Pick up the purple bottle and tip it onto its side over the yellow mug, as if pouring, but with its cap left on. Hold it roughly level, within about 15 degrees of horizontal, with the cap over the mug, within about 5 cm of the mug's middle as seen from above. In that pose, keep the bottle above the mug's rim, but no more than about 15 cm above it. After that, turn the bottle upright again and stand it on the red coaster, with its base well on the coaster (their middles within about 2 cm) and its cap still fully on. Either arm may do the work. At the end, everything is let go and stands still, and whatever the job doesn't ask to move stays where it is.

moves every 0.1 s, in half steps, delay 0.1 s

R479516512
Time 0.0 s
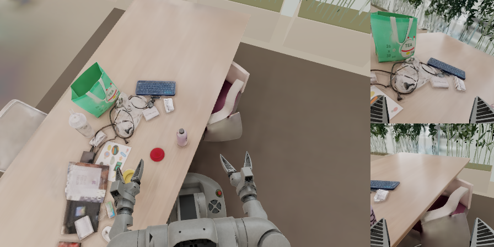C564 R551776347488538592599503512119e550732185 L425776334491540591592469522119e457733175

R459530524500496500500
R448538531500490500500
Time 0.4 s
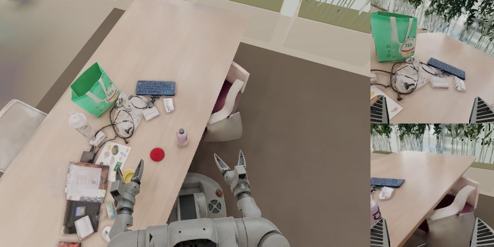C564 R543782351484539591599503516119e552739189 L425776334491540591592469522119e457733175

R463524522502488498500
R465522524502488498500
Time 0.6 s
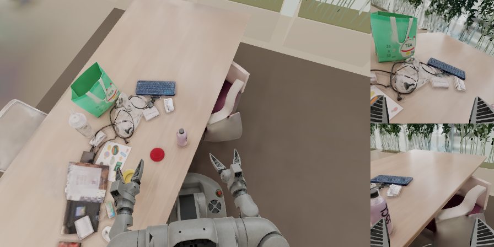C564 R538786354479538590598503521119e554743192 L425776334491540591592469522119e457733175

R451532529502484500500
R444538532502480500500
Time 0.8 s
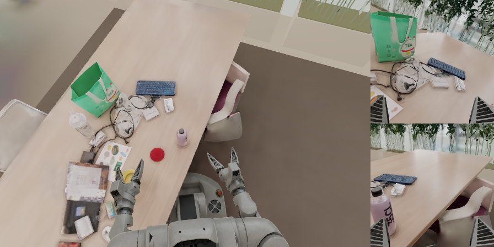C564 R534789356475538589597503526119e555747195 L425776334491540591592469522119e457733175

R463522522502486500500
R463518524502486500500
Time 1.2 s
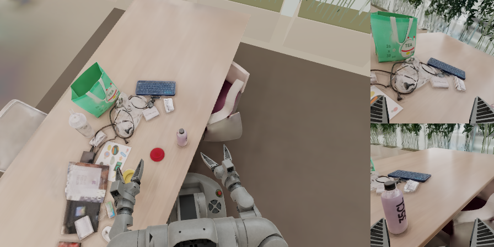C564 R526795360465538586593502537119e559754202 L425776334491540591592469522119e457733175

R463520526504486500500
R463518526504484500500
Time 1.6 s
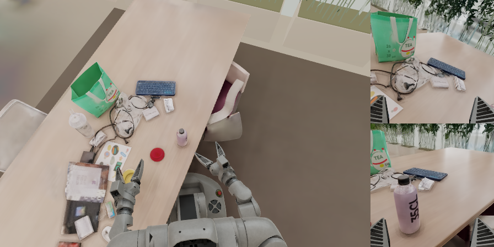C564 R517802365453537581587502549119e563761212 L425776334491540591592469522119e457733175

R448528539504472498500
R446528536504470500500
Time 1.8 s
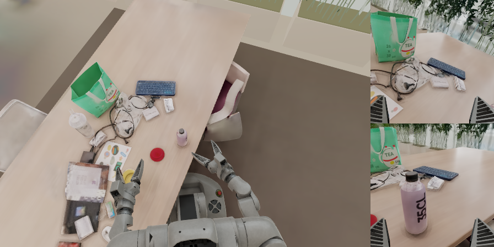C564 R512806368446536576582502557119e566765219 L425776334491540591592469522119e457733175

R458518534504476500500
R467512529504484500500
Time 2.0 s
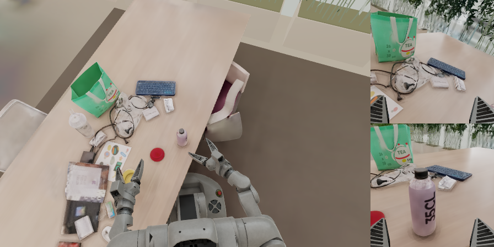C564 R507809371439536571576501565119e568769226 L425776334491540591592469522119e457733175

R469510525504488500500
R474508521502490500500
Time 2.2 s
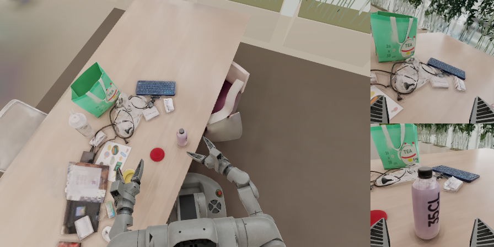C564 R504811373435535568573501569119e569770231 L425776334491540591592469522119e457733175

R480506520502492500500
R482504516
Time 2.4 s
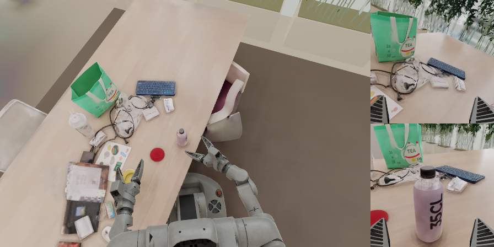C564 R501812375433535566570501571119e569771235 L425776334491540591592469522119e457733175

R485502512502496500500
R487502509
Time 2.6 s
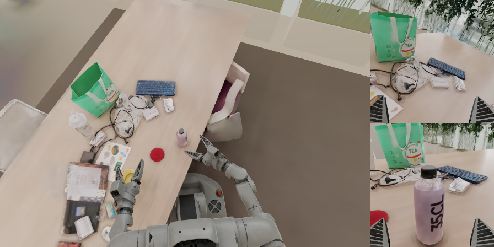C564 R500813376432535565569501572119e569772237 L425776334491540591592469522119e457733175

R489502509502496498500
R489502507
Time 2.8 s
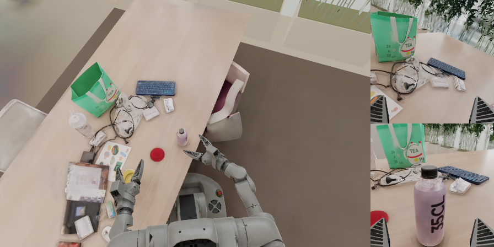C564 R499814377432535564569500573119e569772238 L425776334491540591592469522119e457733175

R491500507500496500500
R489502507
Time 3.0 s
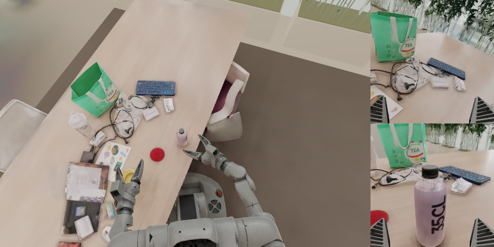C564 R498814377431535564568500573119e569773239 L425776334491540591592469522119e457733175

R491502507
R494500503
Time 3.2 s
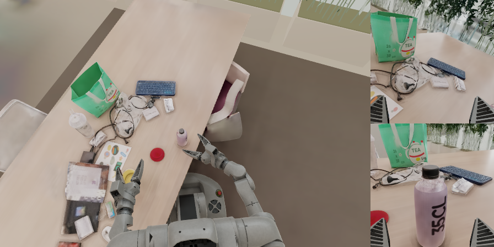C564 R497814378431535563567500574119e568773241 L425776334491540591592469522119e457733175

R498498502
hold
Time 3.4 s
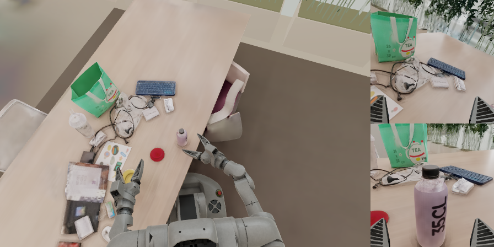C564 R497814378431535563567500574119e568773241 L425776334491540591592469522119e457733175

hold
R478510516
R460520534502498500500
R455522547
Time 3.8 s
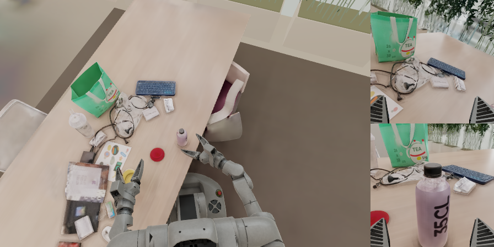C564 R494816379430535562567500575119e567774243 L425776334491540591592469522119e457733175

R454518553
R466510539
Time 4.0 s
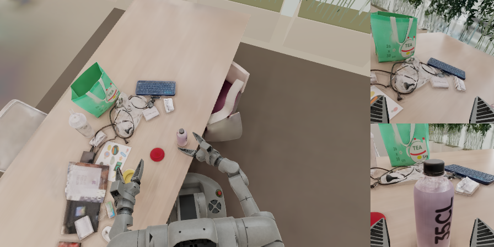C564 R489819384430535562566500575119e564775248 L425776334491540591592469522119e457733175

R472506533
R470510533
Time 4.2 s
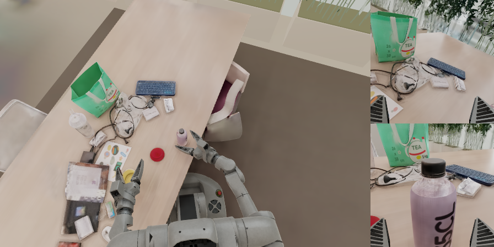C564 R486821387430535562566500575119e561775252 L425776334491540591592469522119e457733175

R473508529
R479504526
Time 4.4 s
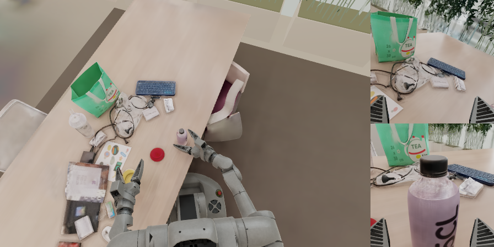C564 R483822390430535562566500575119e559776255 L425776334491540591592469522119e457733175

R488500515502500500460
R495496508502500500460
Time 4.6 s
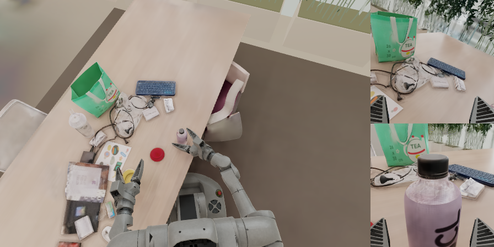C564 R481823392430535562566500575109e558776257 L425776334491540591592469522119e457733175

R500498502500500500460
R500498502500500500460
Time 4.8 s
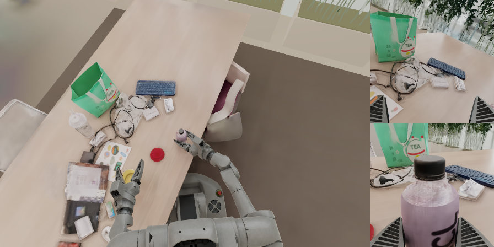C564 R481823392430534562566500575074e558776257 L425776334491540591592469522119e457733175

R500500502500500500460
R500500500500500500460
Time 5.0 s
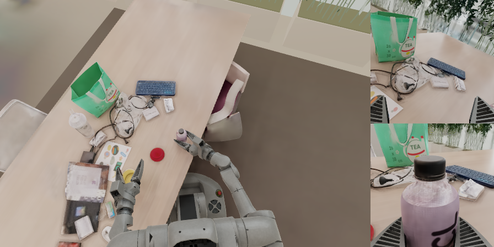C564 R481822392430534563566500575071e558776257 L425776334491540591592469522119e457733175

R500500500500500500460
R500500500500500500460
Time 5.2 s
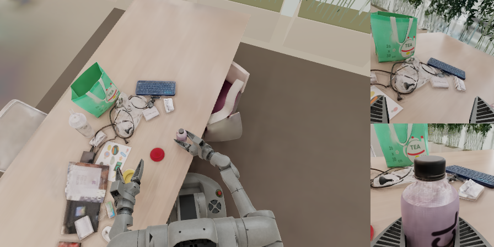C564 R481822392430534563566500575070e558776257 L425776334491540591592469522119e457733175

R500486500
R500472500
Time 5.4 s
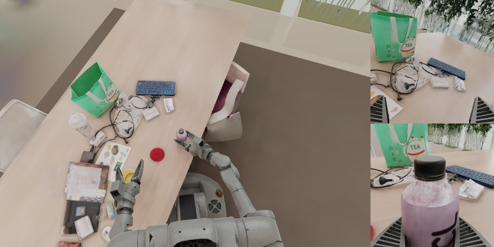C564 R481822392430534563566500575070e558776257 L425776334491540591592469522119e457733175

R502450498
R506436499
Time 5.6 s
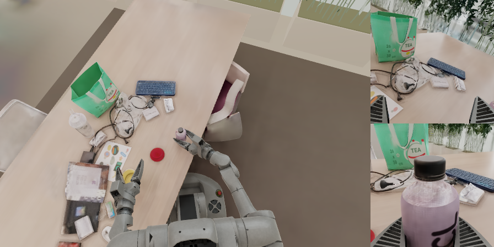C564 R480818393430534563566499575070e558776257 L425776334491540591592469522119e457733175

R504458496
R502490496
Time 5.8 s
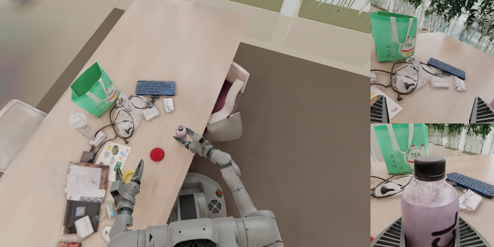C564 R480812393430534563566499575070e558776256 L425776334491540591592469522119e457733175

R504504496
R504504498
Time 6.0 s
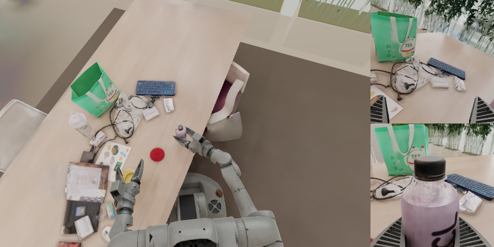C564 R480811392430534563566499575070e559776256 L425776334491540591592469522119e457733175

R504504498
R504504498
R502504498
hold
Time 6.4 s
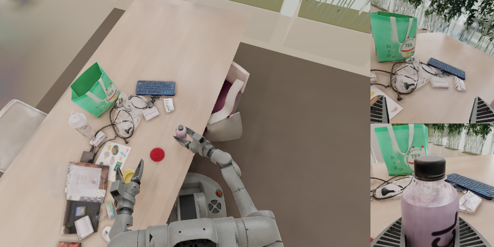C564 R481811392430534563566500575070e559776256 L425776334491540591592469522119e457733175

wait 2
R476500483500494500490
R449498468500486500490
R438496461500484500490
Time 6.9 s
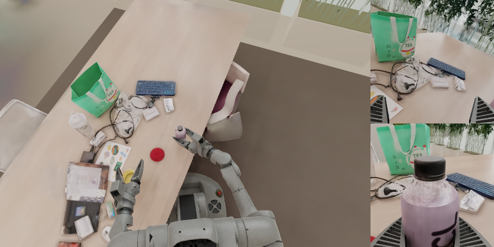C564 R478811390428534560564500577070e559776256 L425776334491540591592469522119e457733175

R441490468502484498490
R438488463502482498490
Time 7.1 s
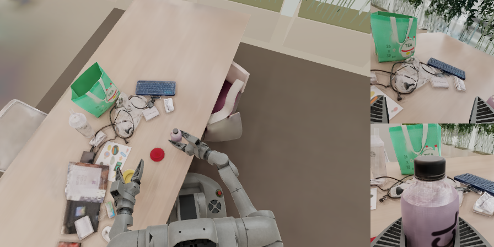C564 R472811386425534556560501580070e559776256 L425776334491540591592469522119e457733175

R435486465504480498490
R458490479504486498490
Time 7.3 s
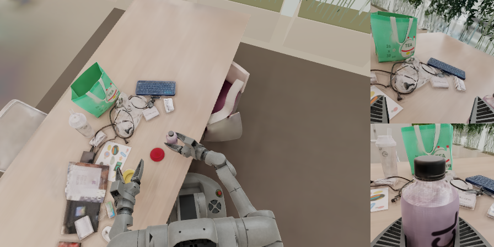C564 R466811382421535551554500584070e558776257 L425776334491540591592469522119e457733175

R458490479508488497490
R443488468513484495490
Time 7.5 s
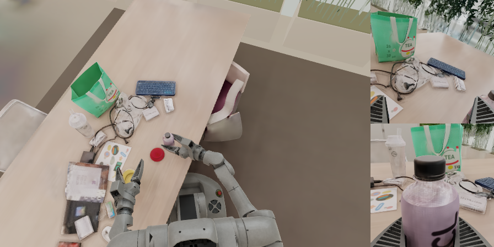C564 R462810379419535548551499586070e558776258 L425776334491540591592469522119e457733175

R434486463515480496490
R460488482510486497490
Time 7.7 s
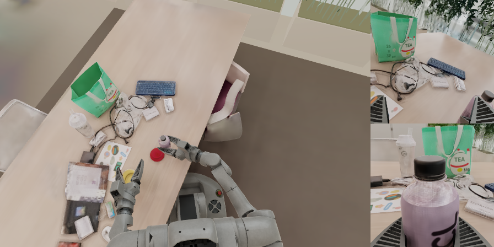C564 R456810375417534544545495589070e558776259 L425776334491540591592469522119e457733175

R458490479515488496490
R445490470521484492490
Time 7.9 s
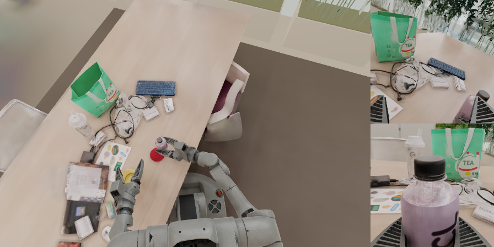C564 R452810373416534541541491591070e558776260 L425776334491540591592469522119e457733175

R445490470521484492490
R446492474523486490490
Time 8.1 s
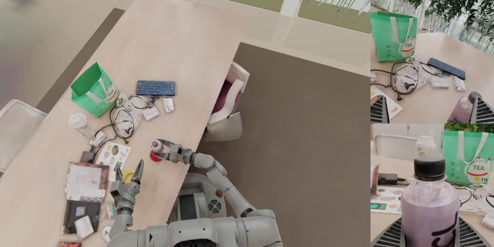C564 R446810369414534539535484592070e558776260 L425776334491540591592469522119e457733175

R439494467525484489490
R450492475521488492490
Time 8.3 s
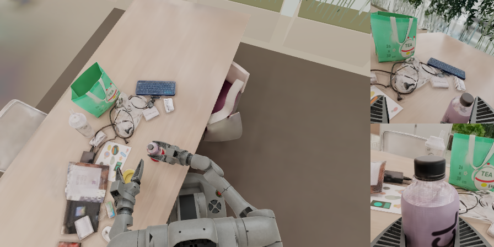C564 R441810365414535537530476592070e558776261 L425776334491540591592469522119e457733175

R452490477525488491490
R441494468532484485490
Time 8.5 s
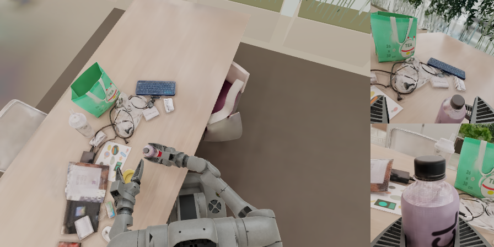C564 R436810362413535536525468592070e557776261 L425776334491540591592469522119e457733175

R441492468536484484490
R448490474536488484490
